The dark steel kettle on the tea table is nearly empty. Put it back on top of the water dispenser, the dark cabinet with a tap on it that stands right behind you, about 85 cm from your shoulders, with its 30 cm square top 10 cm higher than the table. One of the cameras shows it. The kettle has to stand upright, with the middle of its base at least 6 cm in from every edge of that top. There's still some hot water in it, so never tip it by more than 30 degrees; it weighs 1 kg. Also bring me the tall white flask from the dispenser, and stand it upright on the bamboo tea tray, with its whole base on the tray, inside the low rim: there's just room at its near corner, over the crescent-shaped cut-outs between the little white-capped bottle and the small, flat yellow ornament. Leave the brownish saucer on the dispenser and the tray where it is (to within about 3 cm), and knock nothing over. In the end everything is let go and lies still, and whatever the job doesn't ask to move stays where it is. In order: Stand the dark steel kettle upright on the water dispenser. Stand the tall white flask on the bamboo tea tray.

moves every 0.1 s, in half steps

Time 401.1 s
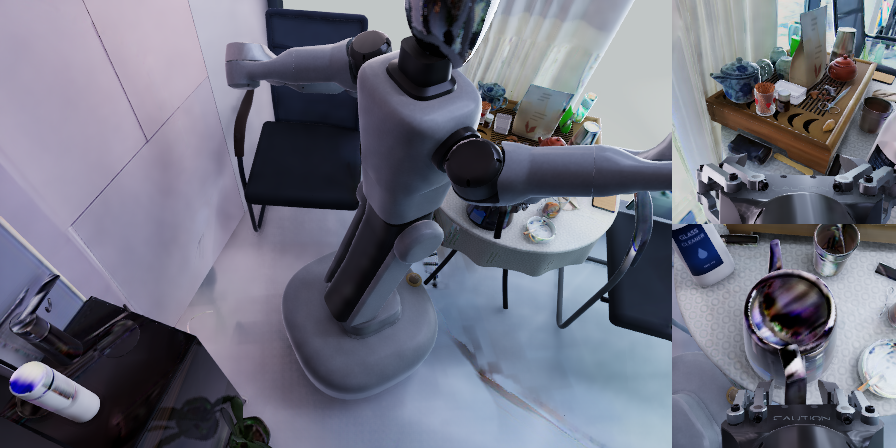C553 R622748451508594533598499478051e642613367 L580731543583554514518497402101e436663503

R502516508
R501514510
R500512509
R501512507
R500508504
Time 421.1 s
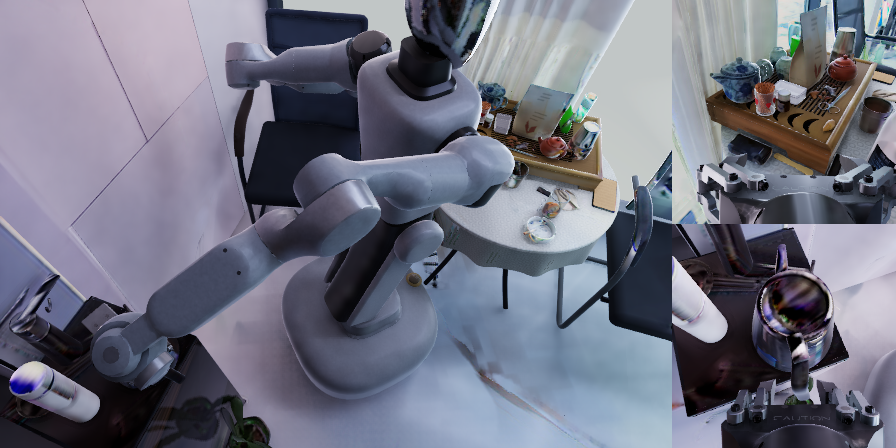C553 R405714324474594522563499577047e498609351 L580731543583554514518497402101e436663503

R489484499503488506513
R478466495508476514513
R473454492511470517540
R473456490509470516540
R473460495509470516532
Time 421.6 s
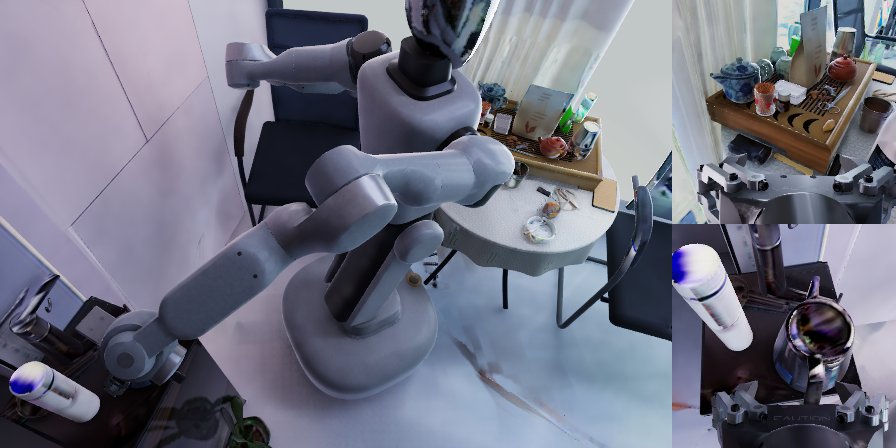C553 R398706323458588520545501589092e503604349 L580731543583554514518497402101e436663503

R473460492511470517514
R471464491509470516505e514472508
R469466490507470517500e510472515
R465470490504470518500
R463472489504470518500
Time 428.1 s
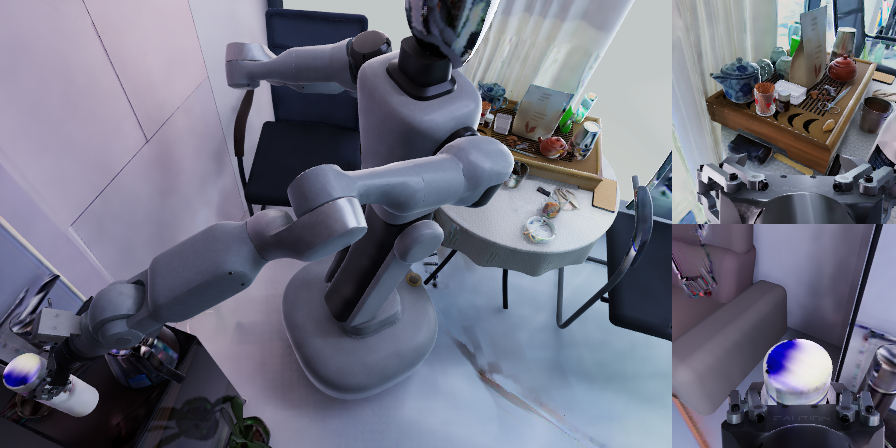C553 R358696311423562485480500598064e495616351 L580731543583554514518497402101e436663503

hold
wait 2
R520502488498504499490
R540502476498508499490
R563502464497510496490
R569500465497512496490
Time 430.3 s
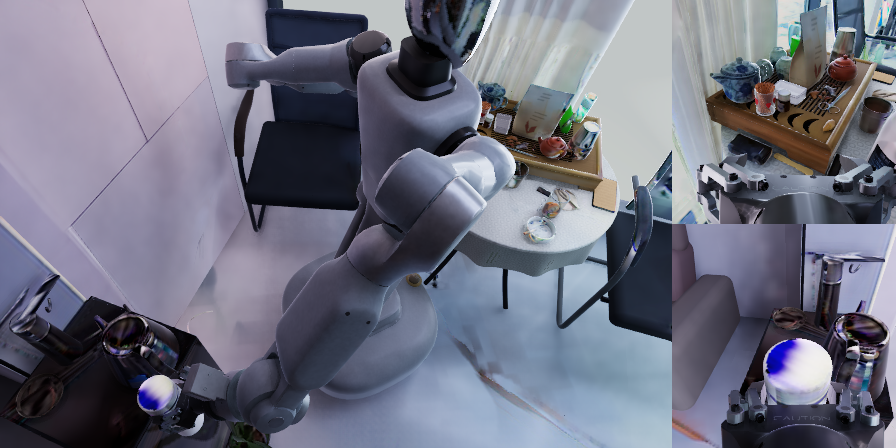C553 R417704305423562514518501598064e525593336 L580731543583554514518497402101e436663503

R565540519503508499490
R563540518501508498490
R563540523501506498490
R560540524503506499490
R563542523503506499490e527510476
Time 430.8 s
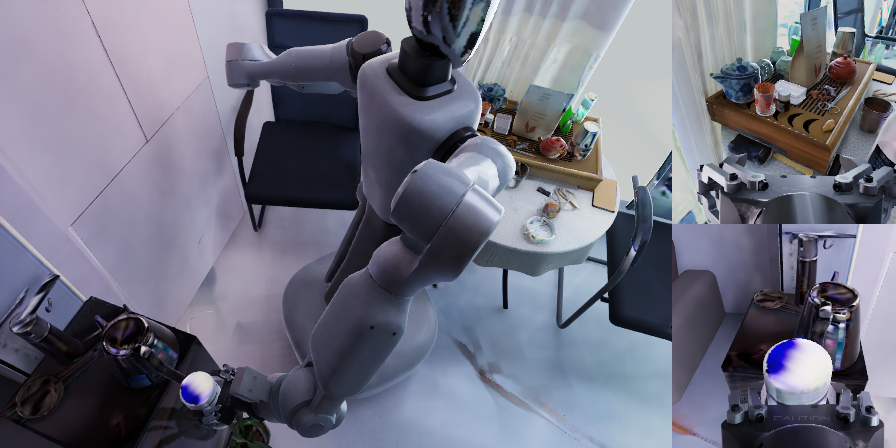C553 R432713310424561520525500597064e529594332 L580731543583554514518497402101e436663503

R563546523501506498490e530514473
R560544524502506496490
R556542526503506499490
R561546526501506498490
R563550527502506496490e540522467
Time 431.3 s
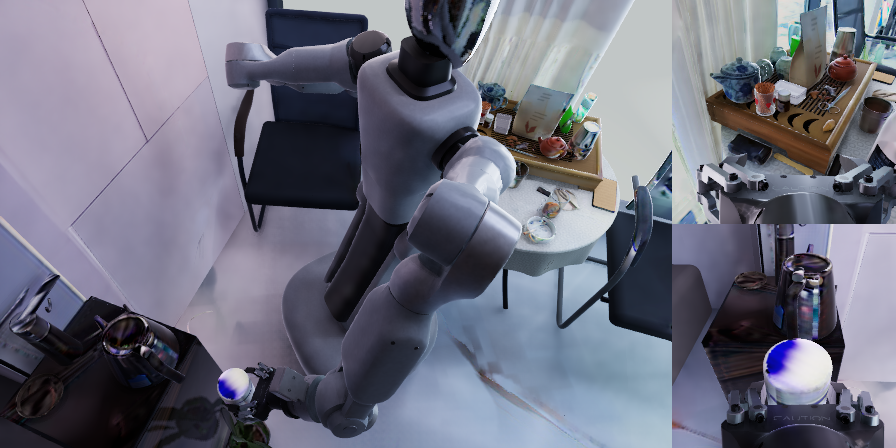C553 R446723315425562524531500595064e535598327 L580731543583554514518497402101e436663503

R560546528e553526461
R556540526502504501490
R553538533502506501490
R560546528502504496490e548530469
R565548531502504496490e566534463
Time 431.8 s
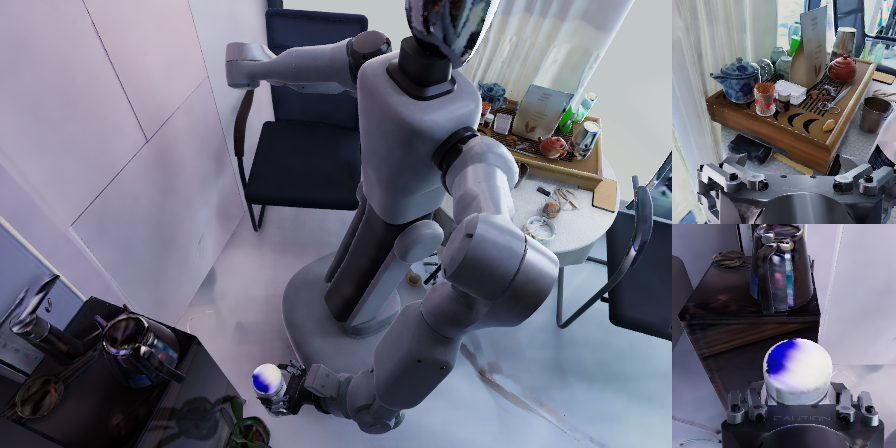C553 R461734321427563527535500594064e545604320 L580731543583554514518497402101e436663503

R554538530504504502490
R550536534
R560544532502504496490e552532476
R563544534502506496490e572538473
R554534530
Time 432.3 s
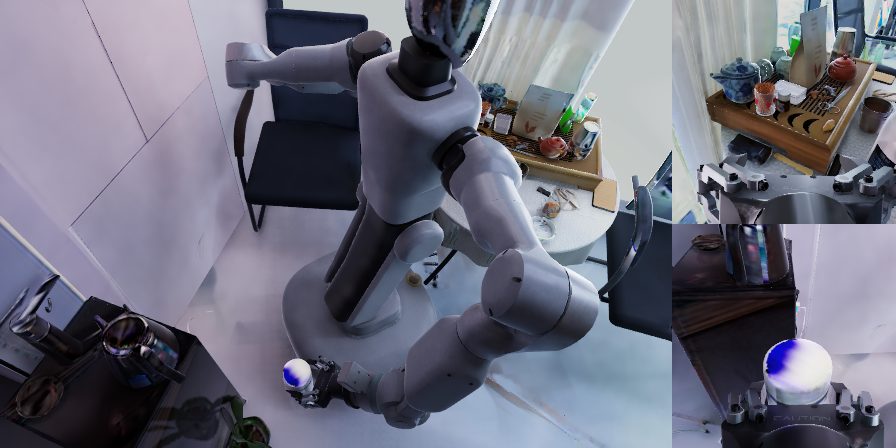C553 R474743327428562530539500592064e558612313 L580731543583554514518497402101e436663503

R553534533500504500490
R560540537e560536485
R562542536502504496490e584544484
R555534532502504501490
R552530530
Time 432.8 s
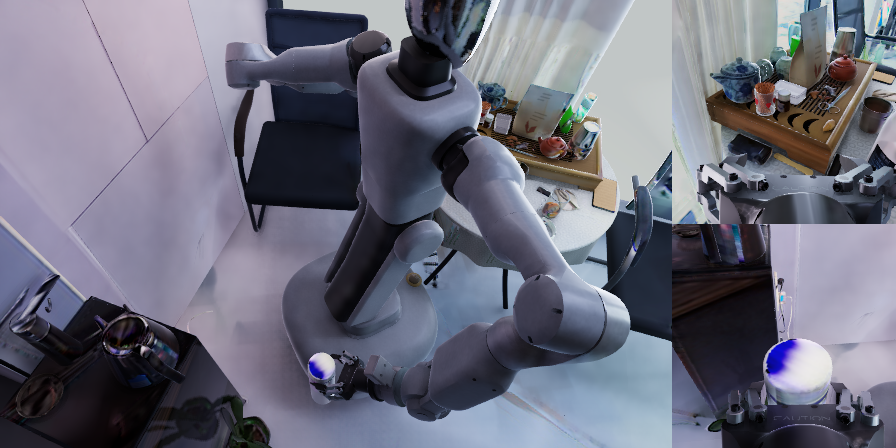C553 R488752333429562532542501591064e571620310 L580731543583554514518497402101e436663503

R562536533499504497490e570536497
R566538538500504496490e586538501
R554528534501502498490
R553526533498504499490
R561530535496506498490e549524506
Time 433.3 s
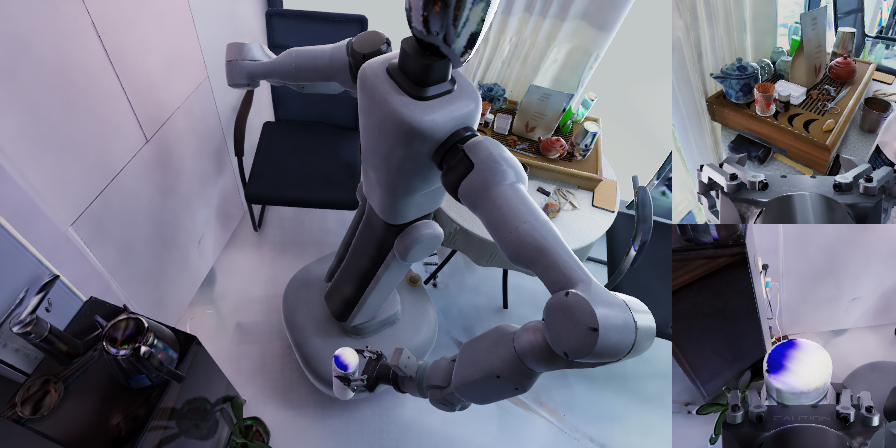C553 R503761340431564533546503589064e583627310 L580731543583554514518497402101e436663503

R564532537500506496490e557526508
R559526534499504497490
R558524531496506498490
R563526534497506496490
R566526534497506496490e522510505
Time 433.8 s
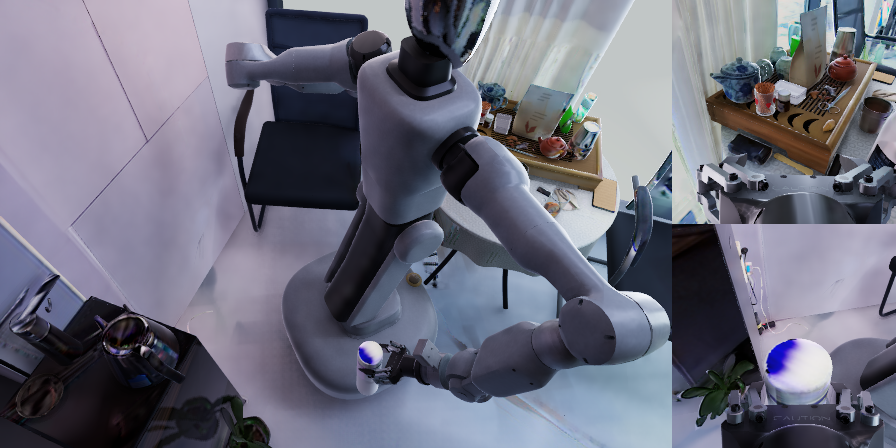C553 R519768346434567534550505586064e590630311 L580731543583554514518497402101e436663503

R568522535496506495490e524508506
R564520533496506495490
R562516532496508495490
R567514532496508495490
R570514534496508495490
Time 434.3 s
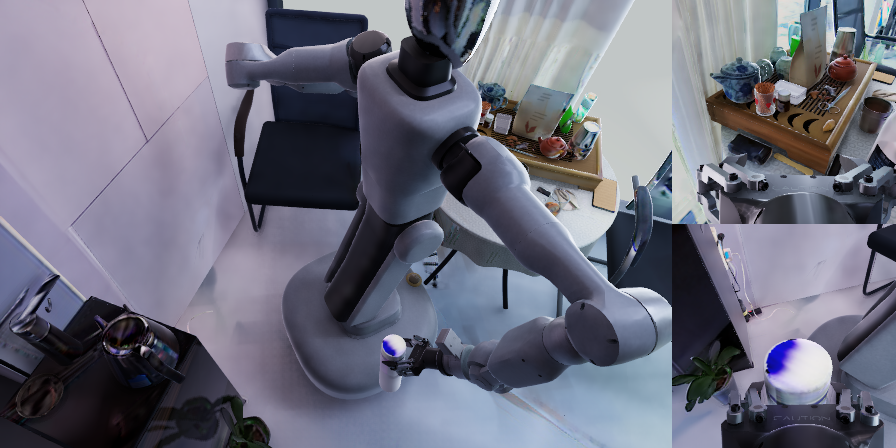C553 R535773352439571534556509583064e592631312 L580731543583554514518497402101e436663503

R572510535497508496490e508500502
R574506536497508496490e510498503
R569504533497508496490
R562498529499508497490
R557494529499506497490
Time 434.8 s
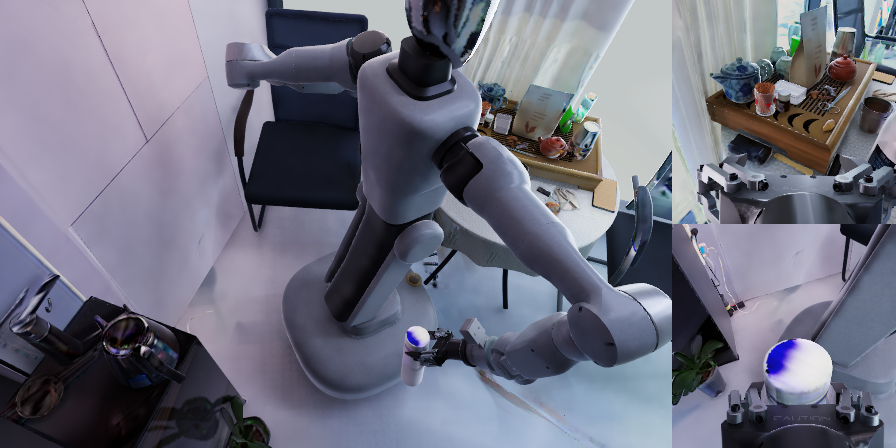C553 R551774358442573536561510578064e593631312 L580731543583554514518497402101e436663503

R554494527500506496490
R544494524499506497490
R532494520
R529494518501504498490
R524494518
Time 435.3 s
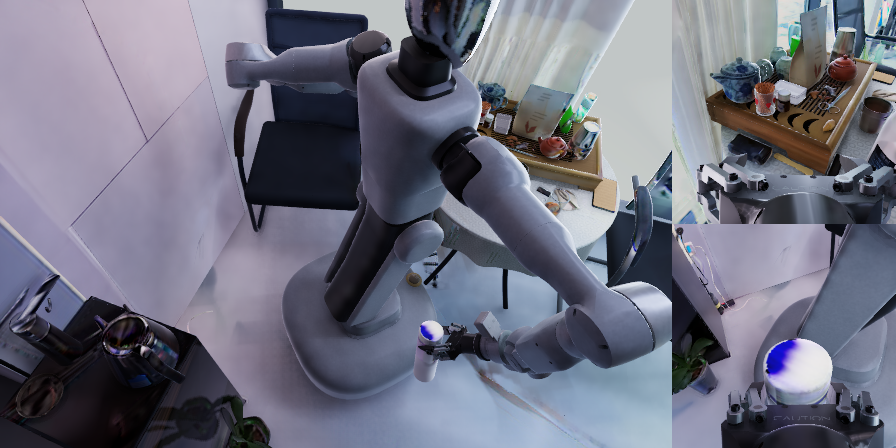C553 R559773361444574537564511576064e592631312 L580731543583554514518497402101e436663503

R519494515e505494503
R517496514e507496504
R511494513503502499490
R511494513
R512494511
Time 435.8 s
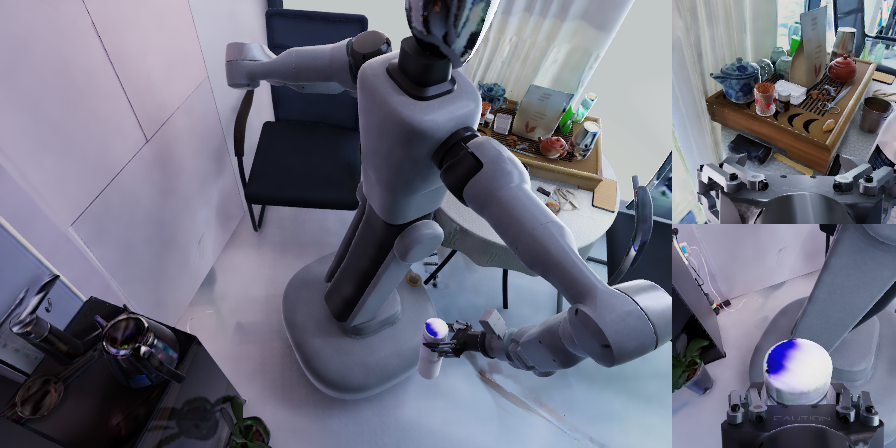C553 R562772362445574538565510575064e593631312 L580731543583554514518497402101e436663503

R515496510501502498490
R510496510
R507498508
R505498507
R505498507
R505498507
R505498507
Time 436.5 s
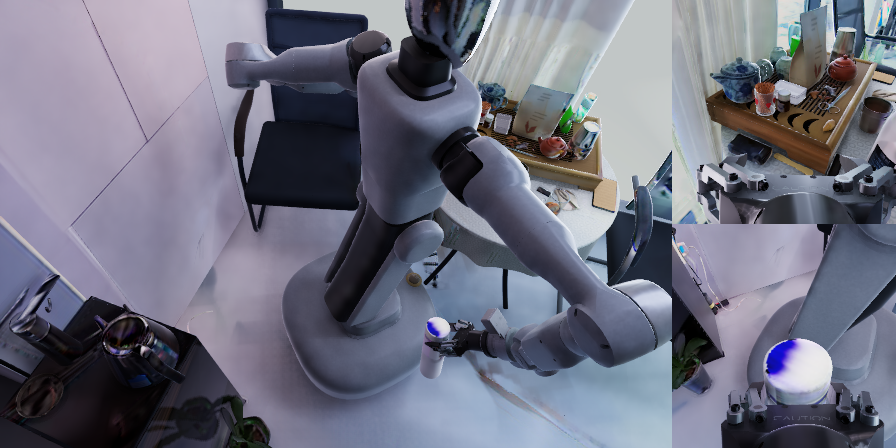C553 R563772363445575538565510575064e592630312 L580731543583554514518497402101e436663503

R503498506
R503498504
hold
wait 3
R519494510500504500490
R541486520500506500490
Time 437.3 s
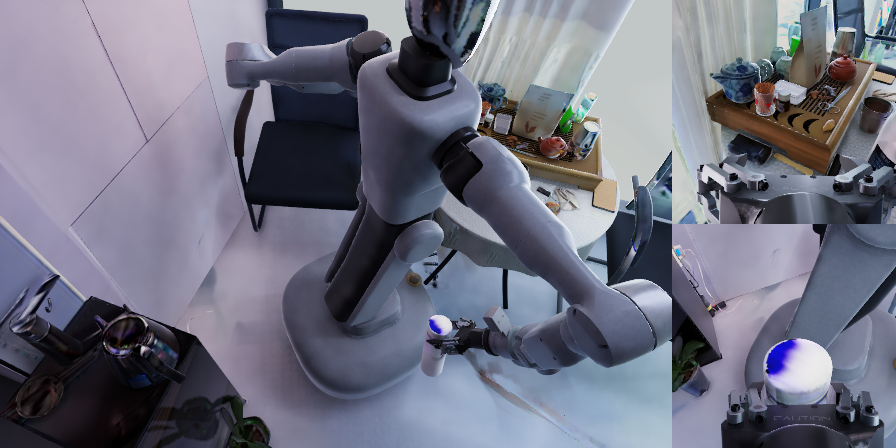C553 R566771365446574539567510574064e592630312 L580731543583554514518497402101e436663503

R559478530503508499490
R562474533505508498490
R559474530504508497490
R567464536505508498490
R575452546507510499490
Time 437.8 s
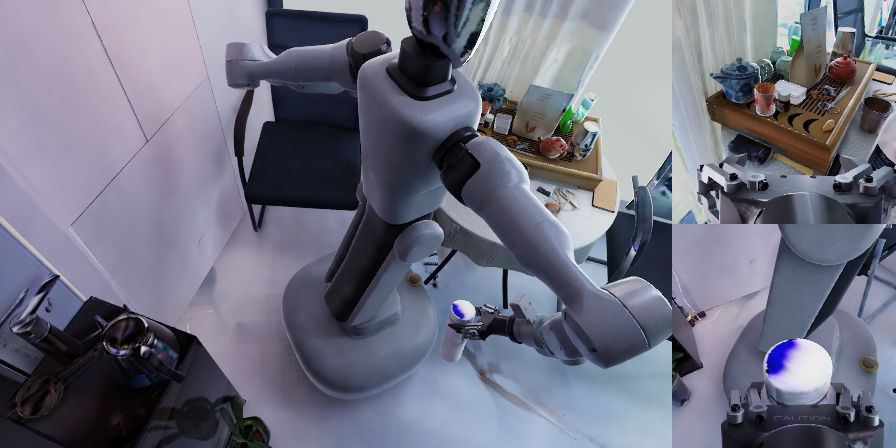C553 R581763374449573546573508568064e589629312 L580731543583554514518497402101e436663503

R582444551510510499490
R576442548510510499490e497488501
R574438549510510499490e497488501
R567436548507508499490
R566434547507508499490
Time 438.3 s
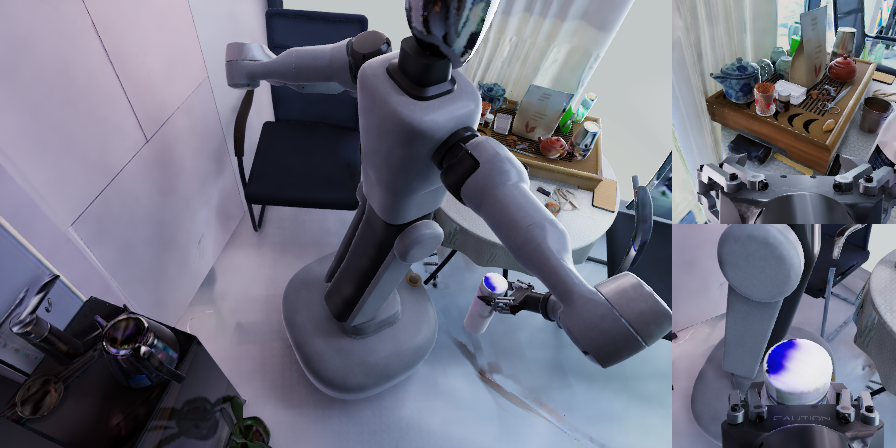C553 R599747386453568556579503561064e588627311 L580731543583554514518497402101e436663503

R565430551508508498490
R564428550505506498490
R560426553505506498490
R555424557505506498490
R552424560505504498490
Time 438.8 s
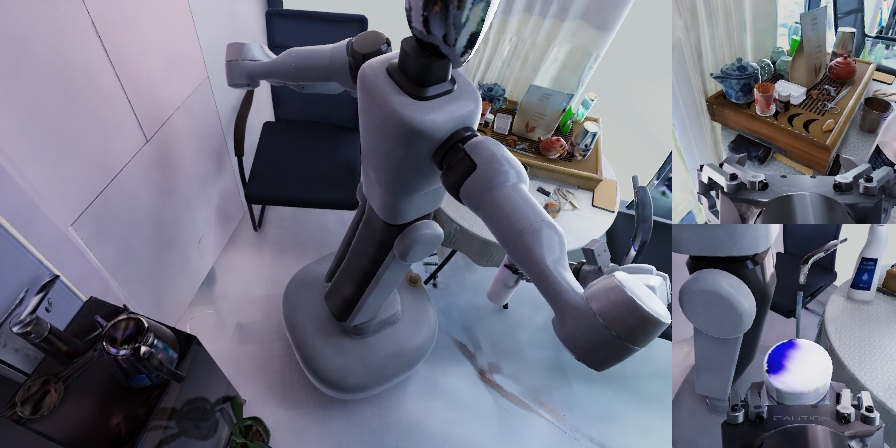C553 R613728399457566562583501556064e586628311 L580731543583554514518497402101e436663503

R547424564505504498490
R543422567
R537424570503502499490e528516506
R537424575e536520508
R530434578504498502490
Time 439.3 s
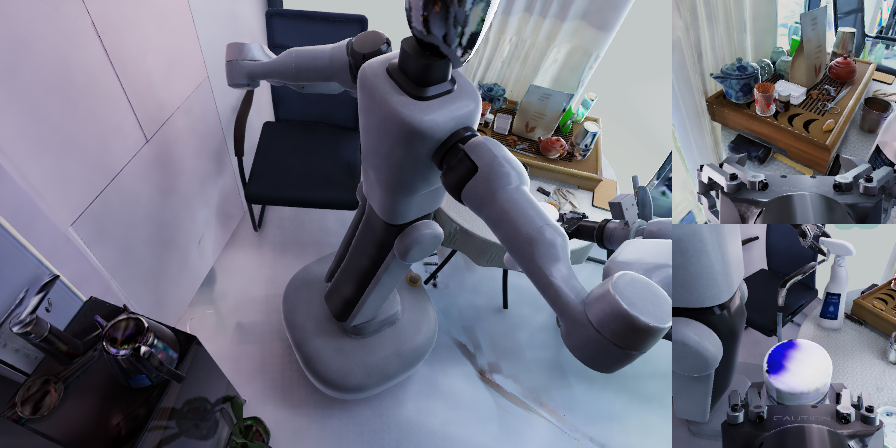C553 R623710416458564564584501554064e592634312 L580731543583554514518497402101e436663503

R529436584
R530448580
R525460571
R520468563505498498490
R521472566
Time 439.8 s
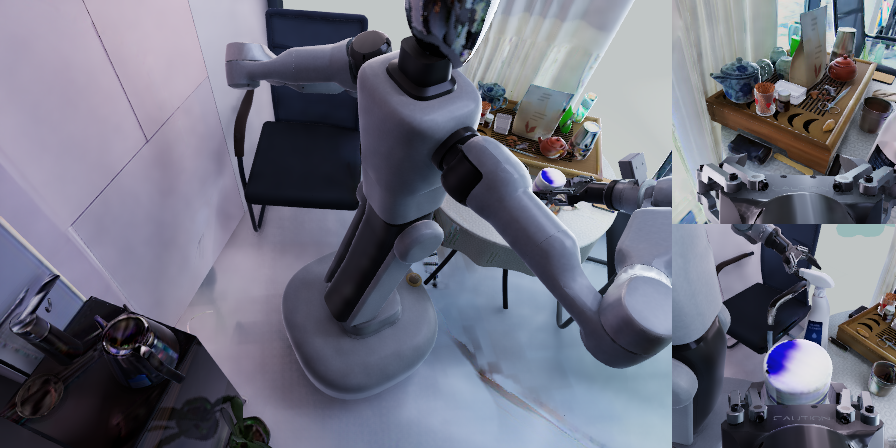C553 R628700434457563565584501555064e606645317 L580731543583554514518497402101e436663503

R522476569
R519478570
R518482571501498498490
R517484573
R515484572
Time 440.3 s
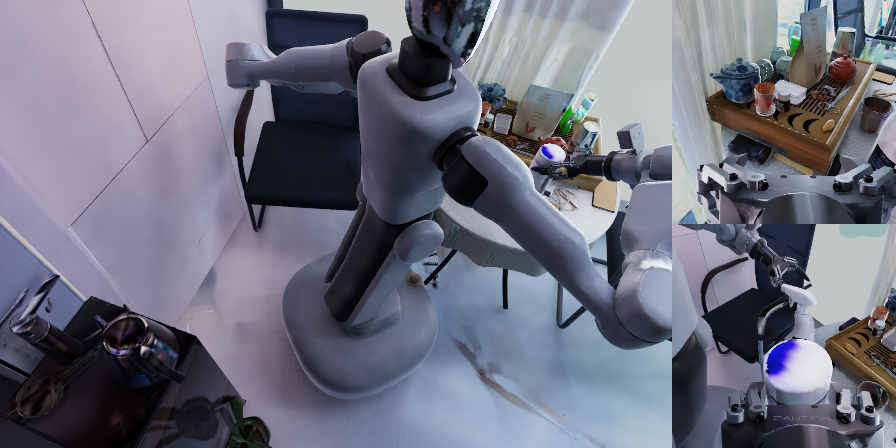C553 R631696451456563564583501556064e620655327 L580731543583554514518497402101e436663503

R515486572504500497490e551544553
R514490576e551542557
R508492573502498501490
R507494572
R507494575
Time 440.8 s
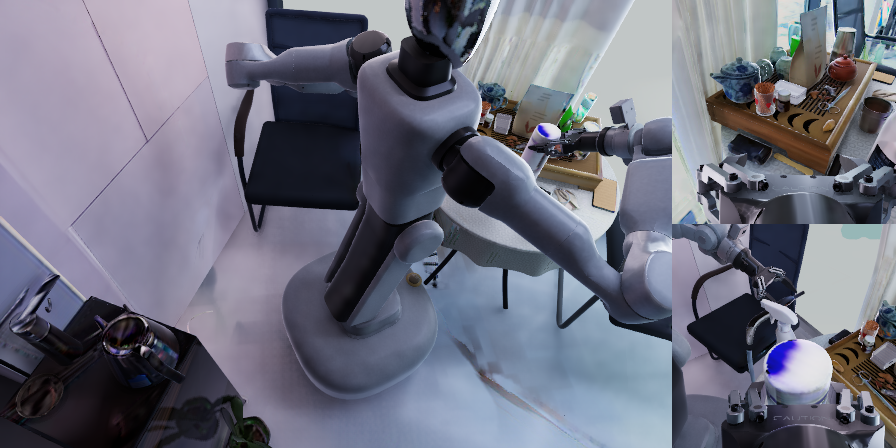C553 R633694469455563564582500557064e632663341 L580731543583554514518497402101e436663503

R506496574
R504496573
R503498574e538500559
R502498572e535494558
R499498572
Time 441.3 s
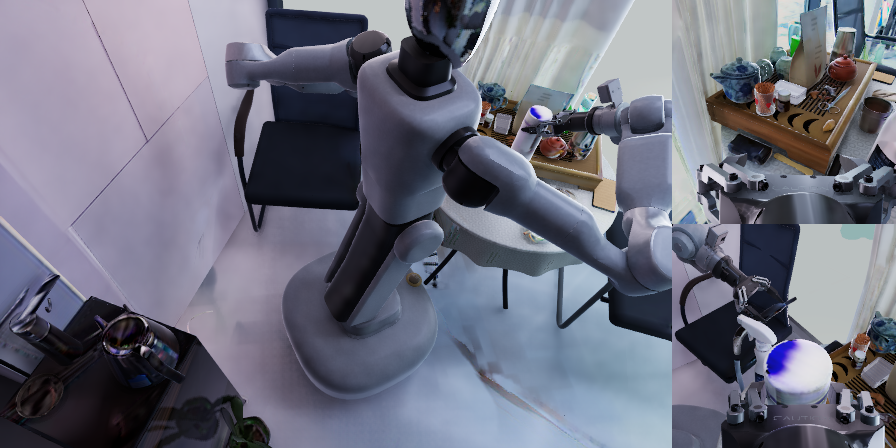C553 R633695487456563564582500557064e641666356 L580731543583554514518497402101e436663503

R497500576502500501490
R498502574
R499502572
R498500574e523490563
R497500573e522484560
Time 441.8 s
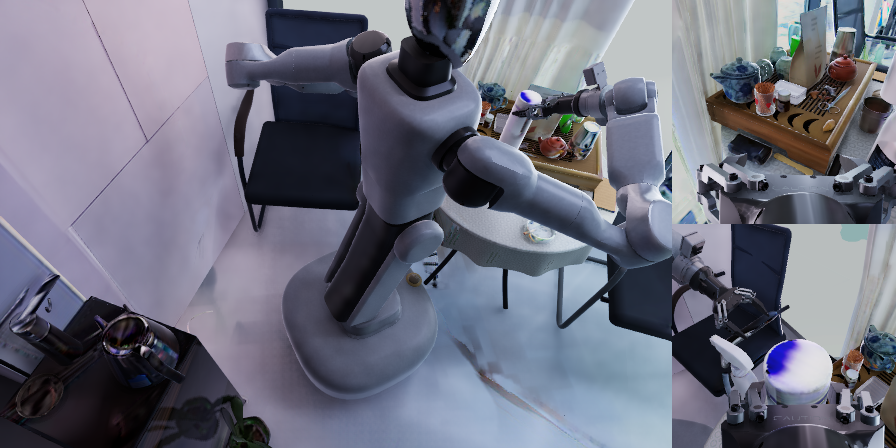C553 R631696505455562564582500557064e647667372 L580731543583554514518497402101e436663503

R498500572500502500490
R496500575
R495500572
R497502573500504500490
R498506574e509484559
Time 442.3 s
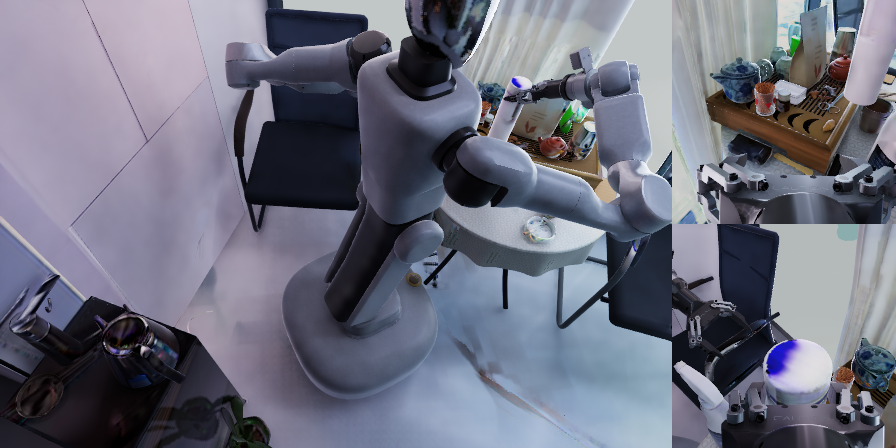C553 R629697523456562565583501556064e650667387 L580731543583554514518497402101e436663503

R495506572e509478559
R497506569501502498490
R499508561501504498490
R496508550
R499506540501504498490e502480530
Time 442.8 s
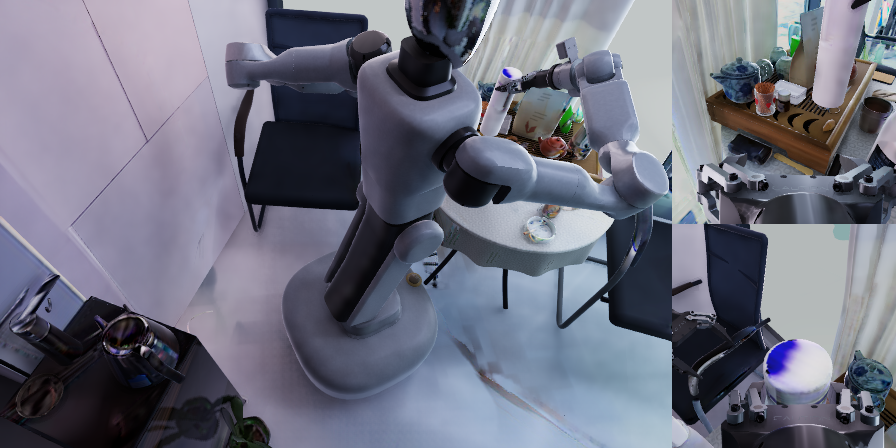C553 R627700538457562566584500554064e650665400 L580731543583554514518497402101e436663503

R500504534e504474522
R499500527
R500500525
R500500521
R501498519e503474511
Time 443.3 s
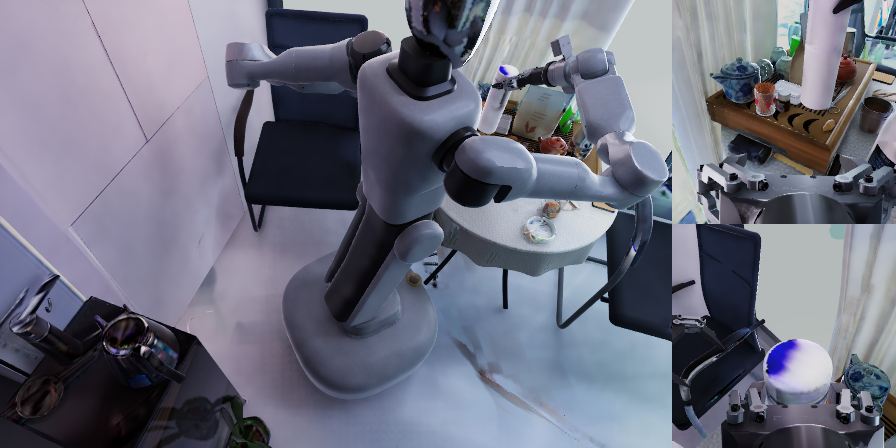C553 R627701543458562566585500553064e651662404 L580731543583554514518497402101e436663503

R500498516e504466509
R503496515
R503498515501502498490
R499498515
R499496511e502480505
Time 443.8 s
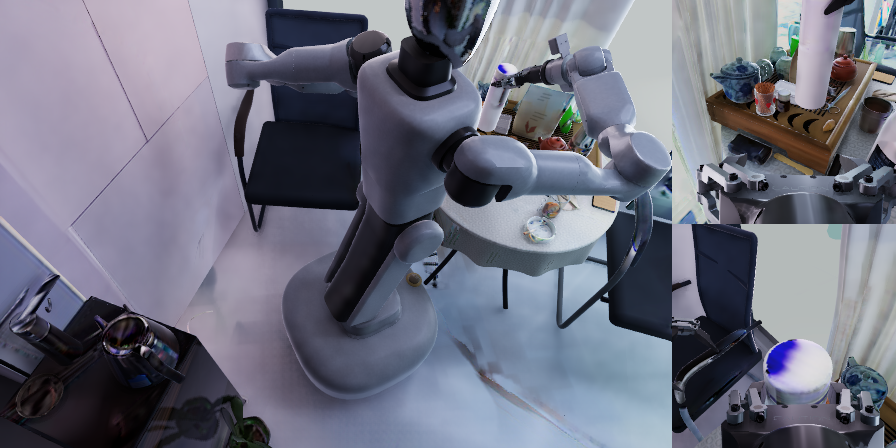C553 R627702545459562566585500553064e651658406 L580731543583554514518497402101e436663503

R499496506e503480504
R504496505
R504494505
R503494504
R503494504
R503496504
R501496503
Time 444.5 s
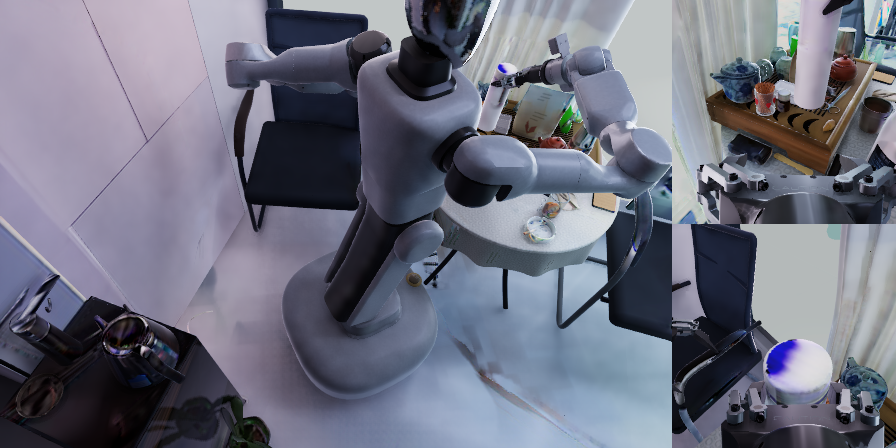C553 R627702546459563567585499552064e651656407 L580731543583554514518497402101e436663503

hold
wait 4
R504520502
R509538505
R509540500
R505536498
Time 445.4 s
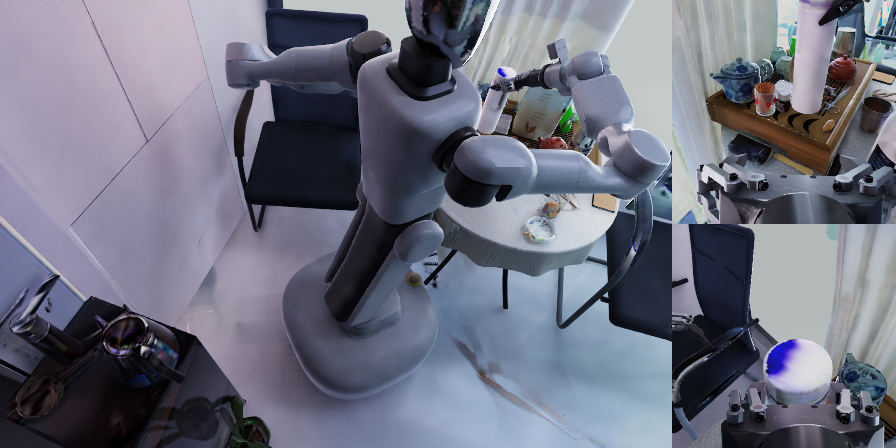C553 R628706547459562567585499553064e651658407 L580731543583554514518497402101e436663503

R501530498e500498500
R501536498e500496500
R502528496
R504516500
R501514498
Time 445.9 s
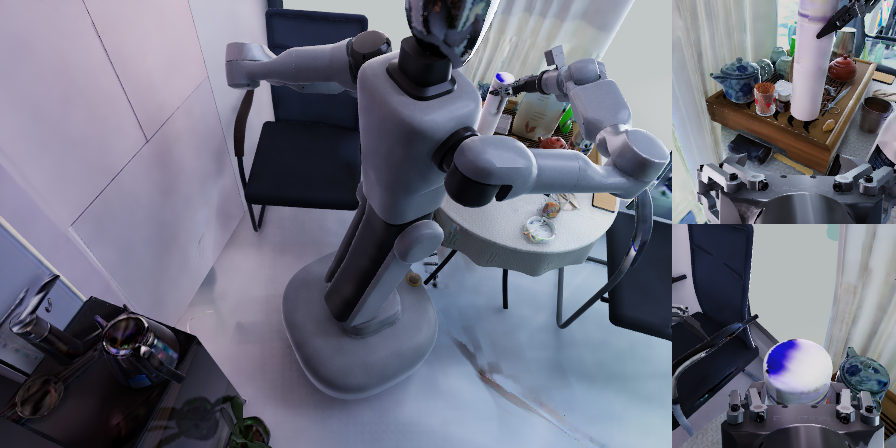C553 R628711547459562567585499553064e651658408 L580731543583554514518497402101e436663503

R499518497
R499520497
R501518498e502492501
R501518498e502490501
R502516496
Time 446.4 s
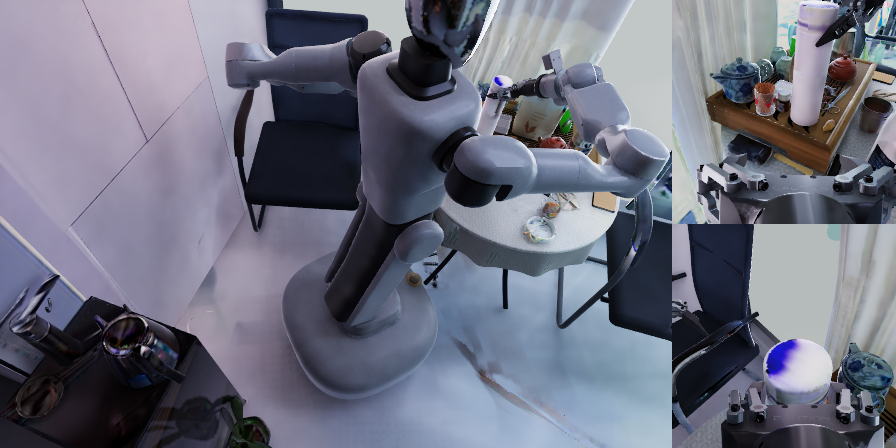C553 R628714547459562567585499553064e651657408 L580731543583554514518497402101e436663503

R503510499
R501506498
R501506498
R499506497
R499506497
R499506497
R499504497
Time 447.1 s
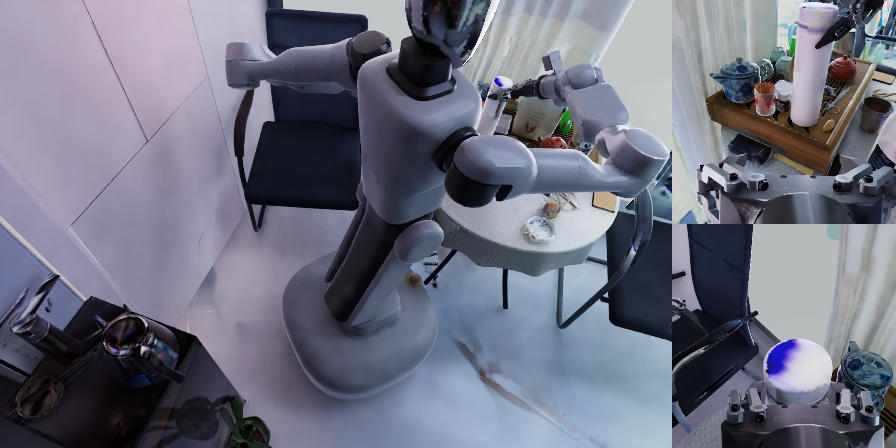C553 R628714547459562567585499553064e651657408 L580731543583554514518497402101e436663503

hold
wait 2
R500502500499500502527
R500502500499500502527
R501504498500500500524
R500504500500500500508
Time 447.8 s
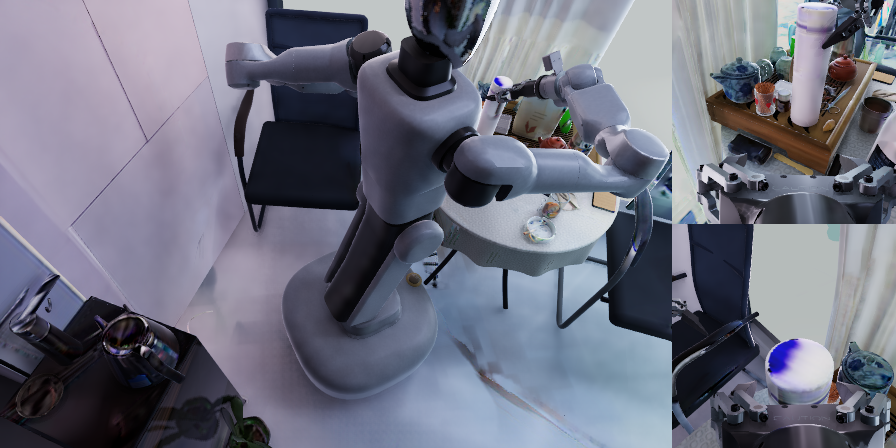C553 R628714547459562567585500553089e651657408 L580731543583554514518497402101e436663503

hold
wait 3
R507488488
R515474476
R528450461
R534436450
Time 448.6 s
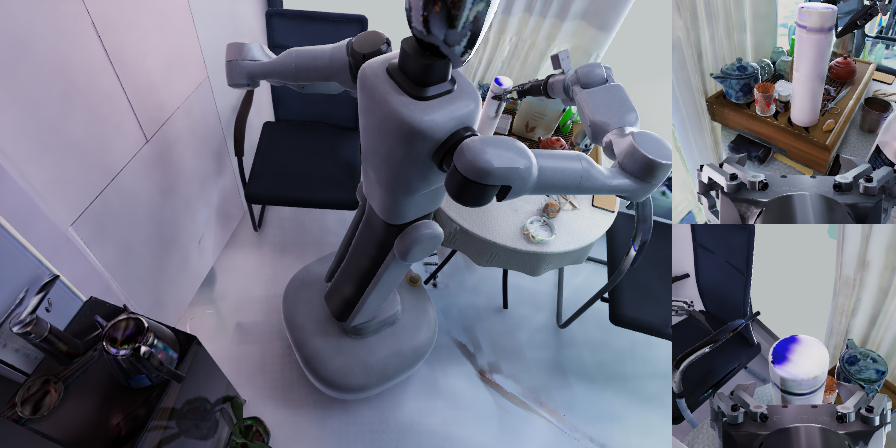C553 R632709541459562567585500553090e652654403 L580731543583554514518497402101e436663503

R537430445
R535432444
R534432446
R534432446
R520456468
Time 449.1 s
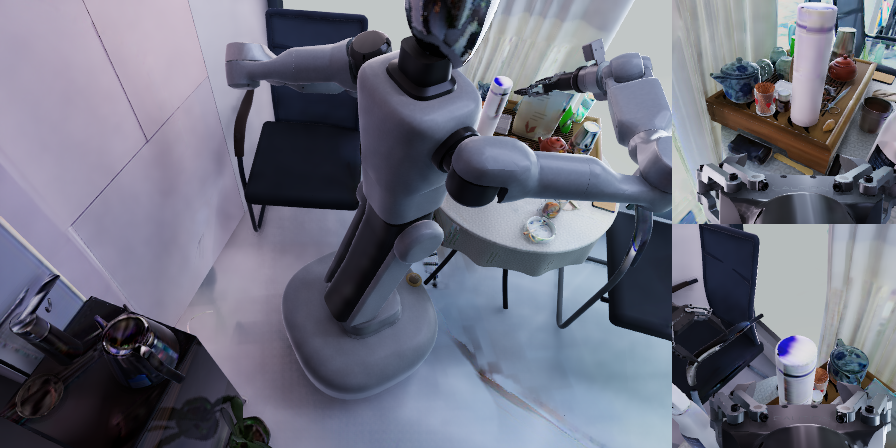C553 R641694527459562567585500552090e653647390 L580731543583554514518497402101e436663503

R507480490
R496498500
hold
hold
hold
